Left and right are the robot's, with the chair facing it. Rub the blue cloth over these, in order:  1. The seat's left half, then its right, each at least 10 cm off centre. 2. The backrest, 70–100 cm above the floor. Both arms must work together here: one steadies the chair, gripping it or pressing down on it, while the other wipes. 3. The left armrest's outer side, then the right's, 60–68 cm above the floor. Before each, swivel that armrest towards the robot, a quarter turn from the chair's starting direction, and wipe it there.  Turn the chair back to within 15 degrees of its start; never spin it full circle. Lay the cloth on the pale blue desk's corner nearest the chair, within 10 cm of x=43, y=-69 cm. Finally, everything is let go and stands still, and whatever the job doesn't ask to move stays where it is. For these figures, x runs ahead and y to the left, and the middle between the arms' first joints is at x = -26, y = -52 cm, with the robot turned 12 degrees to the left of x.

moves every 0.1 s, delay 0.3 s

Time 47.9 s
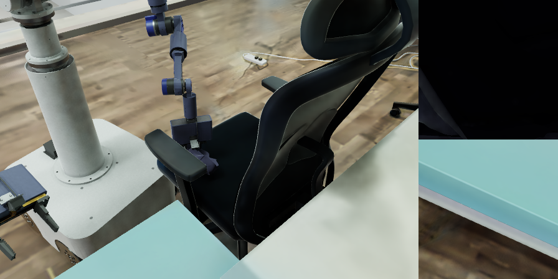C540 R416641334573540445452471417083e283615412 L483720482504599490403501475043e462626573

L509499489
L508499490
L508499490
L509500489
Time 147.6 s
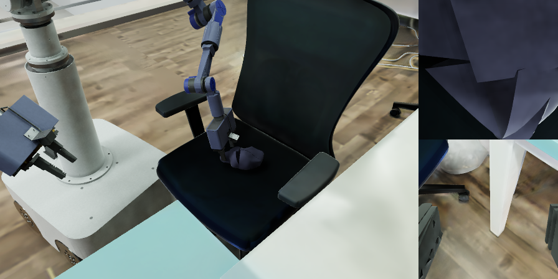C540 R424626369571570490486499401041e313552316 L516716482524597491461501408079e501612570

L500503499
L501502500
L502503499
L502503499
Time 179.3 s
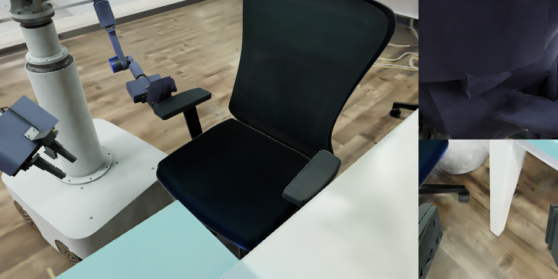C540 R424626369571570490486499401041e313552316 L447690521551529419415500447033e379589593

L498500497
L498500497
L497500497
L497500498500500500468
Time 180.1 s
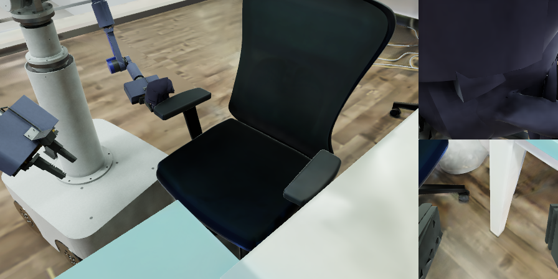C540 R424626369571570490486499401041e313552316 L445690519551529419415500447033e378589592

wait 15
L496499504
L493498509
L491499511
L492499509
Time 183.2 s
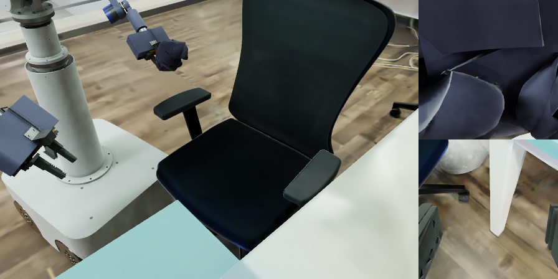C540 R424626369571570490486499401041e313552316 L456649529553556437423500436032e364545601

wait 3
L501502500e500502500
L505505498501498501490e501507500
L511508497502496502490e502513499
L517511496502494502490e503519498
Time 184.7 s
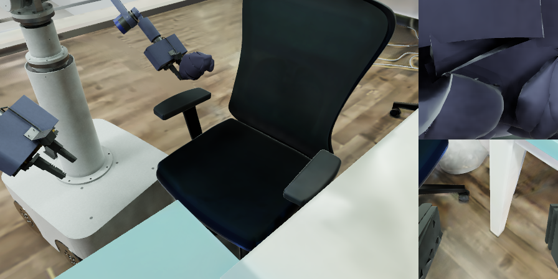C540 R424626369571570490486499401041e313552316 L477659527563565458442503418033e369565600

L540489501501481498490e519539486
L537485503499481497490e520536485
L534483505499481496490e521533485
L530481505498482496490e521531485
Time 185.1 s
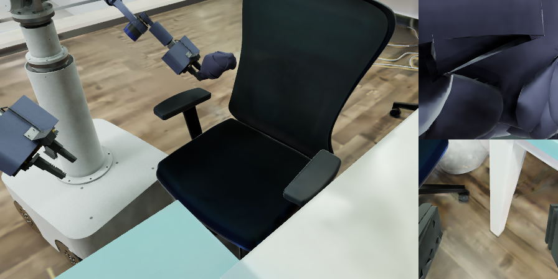C540 R424626369571570490486499401041e313552316 L494658527572566478466505406033e376582595

L525479505498483496490e520527485
L520480506498484496490e519523486
L516482506498487496490e517519488
L512485505498489497490e513514490
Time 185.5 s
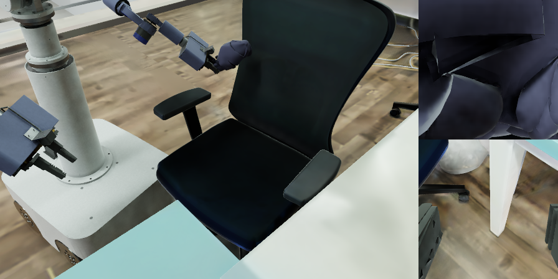C540 R424626369571570490486499401041e313552316 L509649530579562501498504400033e386597588

L508489503498492498490e510511492
L504494501499496499490e506506496
L502498501e502502499
hold
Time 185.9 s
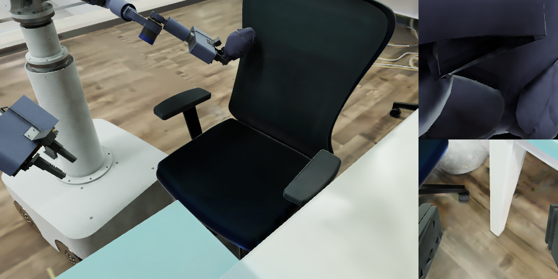C540 R424626369571570490486499401041e313552316 L514643533580558512514502401033e391604584

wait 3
L505500503
L510500506
L512499507
L512499508
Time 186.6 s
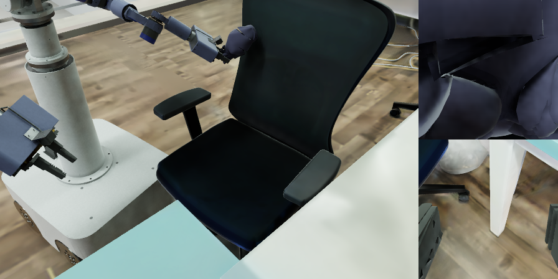C540 R424626369571570490486499401041e313552316 L516642533580558514517501401033e393605583

L511500508
L509500506
L509500506
L511500507
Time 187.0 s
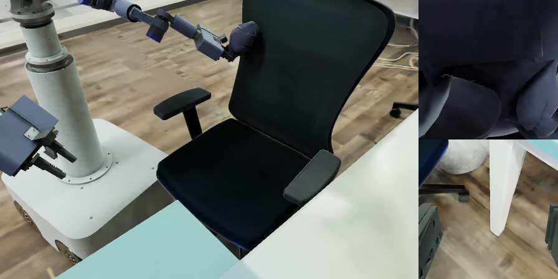C540 R424626369571570490486499401041e313552316 L520642536580558514516501401033e396607584

L512500507
L512500507
L512500508
L510499507
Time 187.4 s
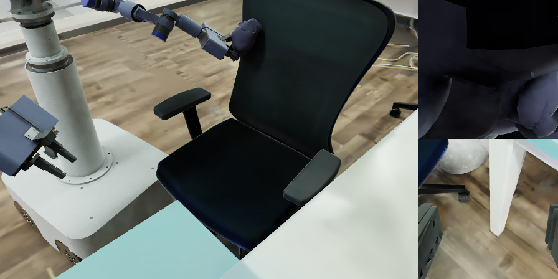C540 R424626369571570490486499401041e313552316 L524642539580558513515501401032e398609585

L511499503499501500490
L513500500499503500490
L514500499499503499490
L514500500500503499490
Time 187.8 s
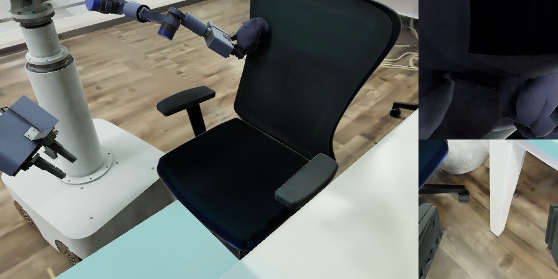C540 R424626369571570490486499401041e313552316 L529642541580558513515501401032e402611586

L514500500500503500490
L514500499499503500490
L514500499499503500490
L513499500500503500490
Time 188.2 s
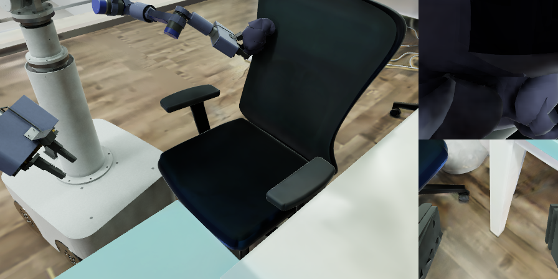C540 R424626369571570490486499401041e313552316 L536642541581558508509501400032e408614589

L513499498500503500490
L513500497499503500490
L514500497499504500490
L514500497500504500490
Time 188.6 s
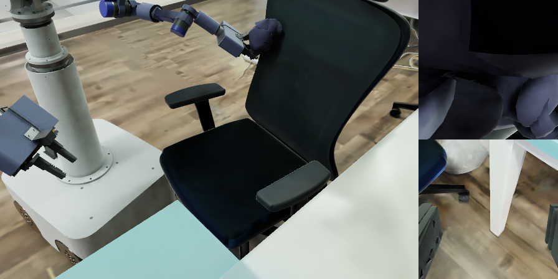C540 R424626369571570490486499401041e313552316 L541642540581558503503501400032e414616591

L514499497500503500490
L513499497499503500490
L514500497499503499490
L513500497500503499490
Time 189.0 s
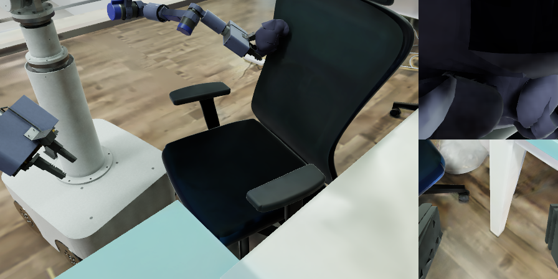C540 R424626369571570490486499401041e313552316 L547642538581558498497501400032e420618594

L512499496500503500490
L512500495500503500490
L513499495500504500490
L513499495499504500490
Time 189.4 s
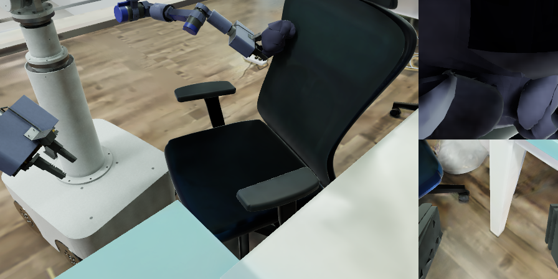C540 R424626369571570490486499401041e313552316 L552642537581558493492501400031e427619596

L513500495499503500490
L513500495500503500490
L513499494500503500490
L511499495499503500490
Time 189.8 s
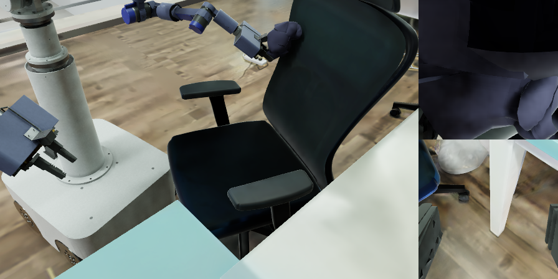C540 R424626369571570490486499401041e313552316 L557642535581558489486501401031e433620598

L511500494499503500490
L512500493500504500490
L512499493500504500490
L512499493500503500490
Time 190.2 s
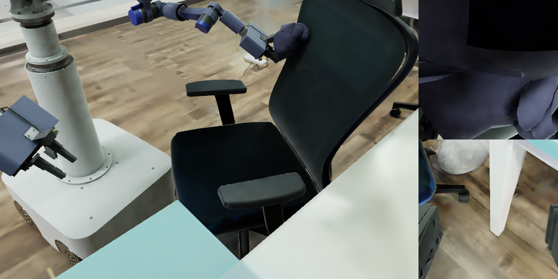C540 R424626369571570490486499401041e313552316 L563642532580558484480501402031e440621600

L512499492499503500490
L512500492499504500490
L511500493500504500490
L510499494
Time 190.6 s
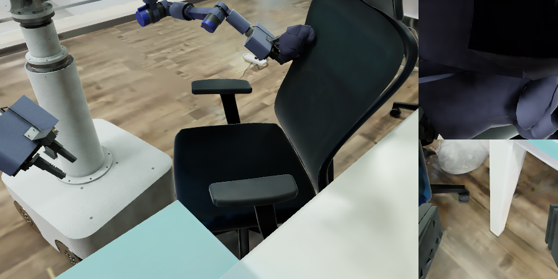C540 R424626369571570490486499401041e313552316 L567642529579558480475501403031e446621601

L509499493500502500490
L508499493499503500490
L507500494499502500490
L506500494500502500490
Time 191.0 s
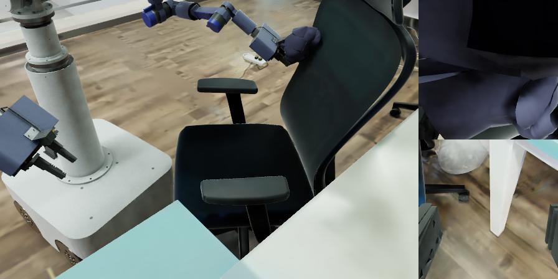C540 R424626369571570490486499401041e313552316 L571642526578558476470501405031e452621602

L506500495
L505500496500502500490
L504499496
L504499497499501500490
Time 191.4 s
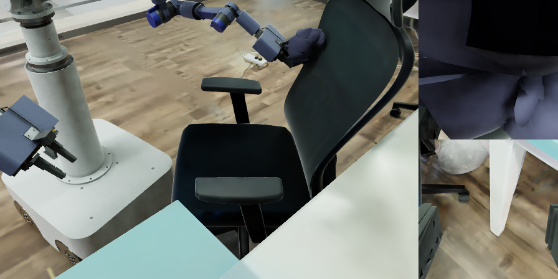C540 R424626369571570490486499401041e313552316 L574642523577558473466501406031e456620602

L504500497
L504500497500501500490
L503500497
L503500498
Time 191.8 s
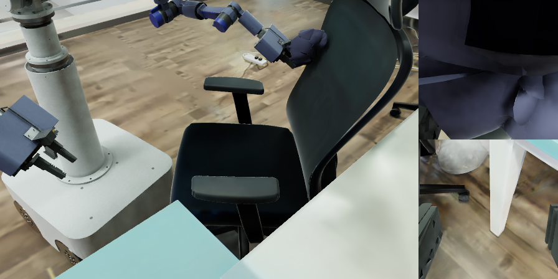C540 R424626369571570490486499401041e313552316 L576642521576558471464501407030e459620602

L503500498499501500490
L503500498
L502500498
L502500498500501500490
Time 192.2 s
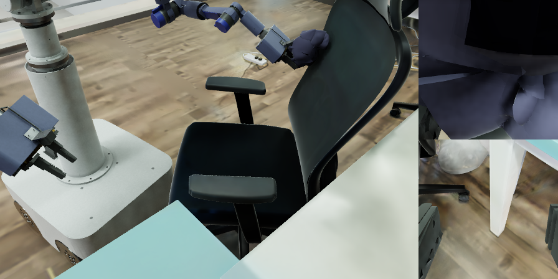C540 R424626369571570490486499401041e313552316 L577642520576558469462501407030e461620602

L503500498
L503500498
L503499497499501501490
L503499498
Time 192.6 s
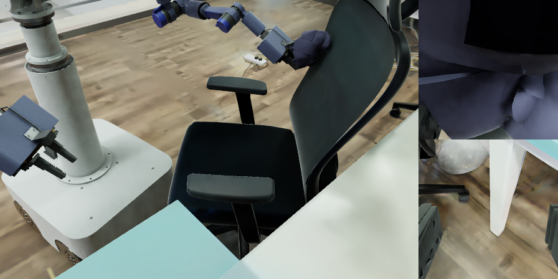C540 R424626369571570490486499401041e313552316 L578642519575557468460501408030e462620603

L503500499
hold
hold
hold
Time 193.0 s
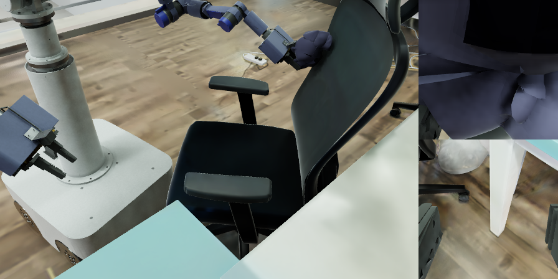C540 R424626369571570490486499401041e313552316 L579642518575558467459500409030e464619603

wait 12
L494500500
L488499500
L486499501
L486500501
L487501501
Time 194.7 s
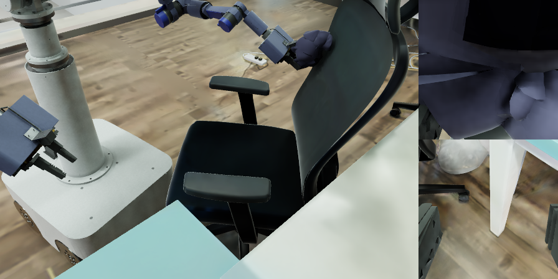C540 R424626369571570490486499401041e313552316 L578642518575558467459501409030e463619603

L489500501
L490501500
L491501498
L492501498
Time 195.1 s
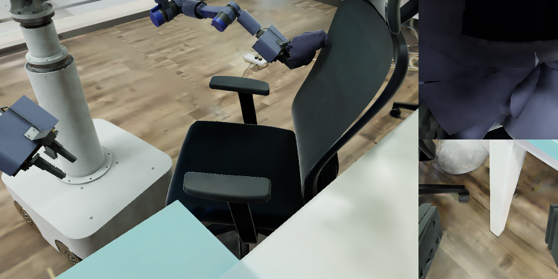C540 R424626369571570490486499401041e313552316 L573641518575558467460500408030e458620604

L493501499
L493501499
L494501499
L495500498
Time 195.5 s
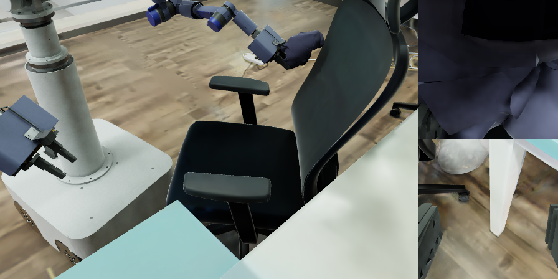C540 R424626369571570490486499401041e313552316 L569641518575558467460500408030e456620604

L495500499
L495501499
L496501499
L497500499
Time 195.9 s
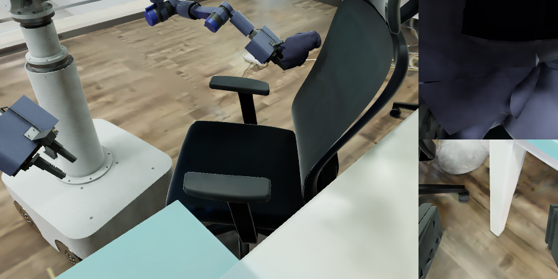C540 R424626369571570490486499401041e313552316 L567641517575558467460500408030e454620603

L497500499
L496501500
L496501500
L497500499
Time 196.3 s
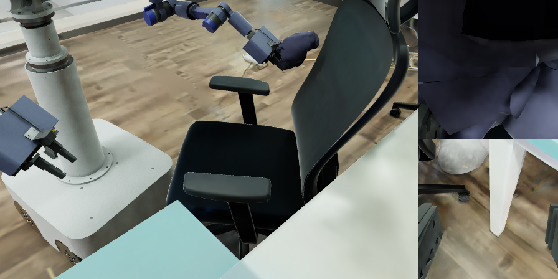C540 R424626369571570490486499401041e313552316 L566641517575558467460500408030e452620603

L497500499
L496501499
L496501499
L497500499
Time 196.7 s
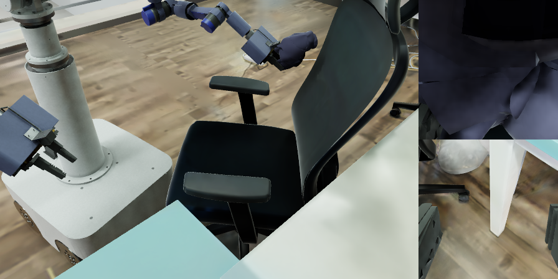C540 R424626369571570490486499401041e313552316 L564642516575558467460500408030e451620603

L497500500
L498501500
hold
hold
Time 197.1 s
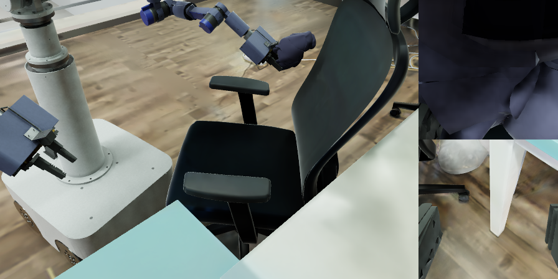C540 R424626369571570490486499401041e313552316 L563642516575558467460500408030e450620603

hold
L498504497e501500499
L493515490498499505490e503502494
L486529481496497511490e505505486
L479540471496494515490e508507479
L472548463496493518490e511509474
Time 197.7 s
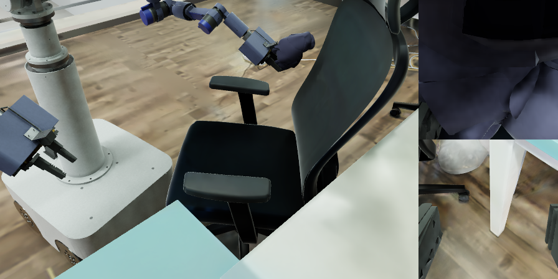C540 R424626369571570490486499401041e313552316 L561643515574559467460499408030e450620602

L465552458496492520490e512509470
L459553457497490521490e512508467
L454551456499490521490e513507463
L451548458501489520490e514505461
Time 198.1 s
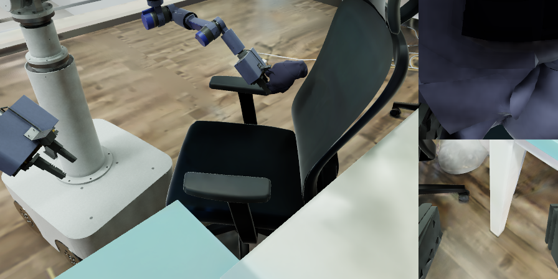C540 R424626369571570490486499401041e313552316 L549666499558575470474482405030e454624591

L451542463504488518490e515503460
L453535469506488515490e515501460
L459528474507488512490e514499461
L465522481509488509490e513498463
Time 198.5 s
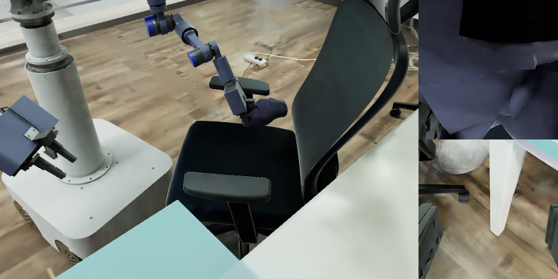C540 R424626369571570490486499401041e313552316 L528687482537591480499479402030e460626575

L471516486509489506490e512497466
L478511491508490504490e510496471
L484506495507492502490e508496477
L490503497505494501490e506497483
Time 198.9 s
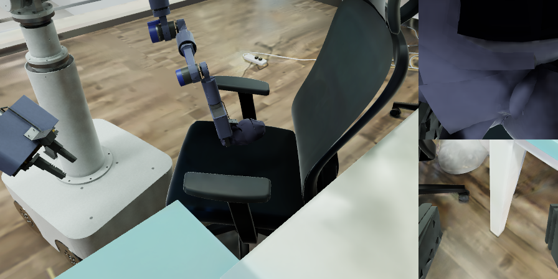C540 R424626369571570490486499401041e313552316 L512698474525597498520492402030e466625560

L495502498503497500490e503498490
Le501499496
hold
hold
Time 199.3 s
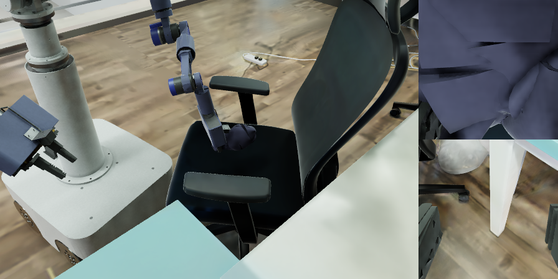C540 R424626369571570490486499401041e313552316 L507700472523597507530500405030e469624553

hold
hold
hold
hold
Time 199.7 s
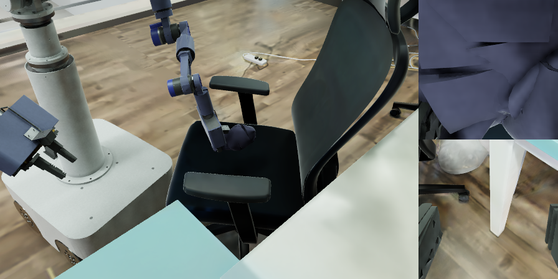C540 R424626369571570490486499401041e313552316 L507700472523597508530501405030e469624552

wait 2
L500501500
L500503500
L501503500
L500503500
L500503500
L500503500
L500504500
L500504500
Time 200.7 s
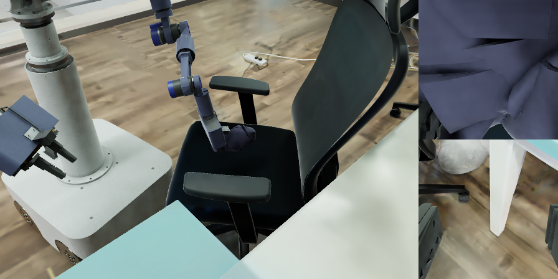C540 R424626369571570490486499401041e313552316 L507701473523597508530501405030e469624552

L500503500
L500503500
L500504500
L500504500
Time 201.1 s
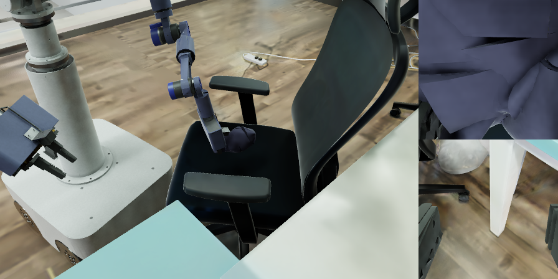C540 R424626369571570490486499401041e313552316 L507703473523597508530501405030e469624552

L500503500
L500503500
L500503500
L500503500
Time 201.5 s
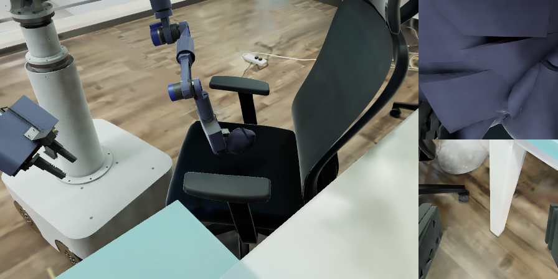C540 R424626369571570490486499401041e313552316 L507704473523597508530501405030e469624552

L500503500
L500503500
L500504500
L500504500
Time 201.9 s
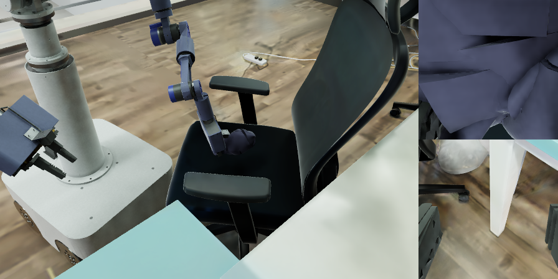C540 R424626369571570490486499401041e313552316 L507706473523597508530501405030e469624551

L500503500
L500503499
L500504500
L500503500
